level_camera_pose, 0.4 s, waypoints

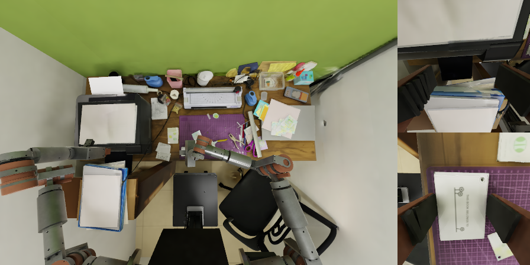R -75 859 -44, -25 97 2, 0 -2 100, 59. L -467 625 -30, 1 100 0, 100 -1 -3, 72. Camera 897, 0 100 9, 100 0 0
R481715239475597502500498600059 L383656243501600500600499497072

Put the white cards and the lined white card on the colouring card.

R481715240475597502499497600055
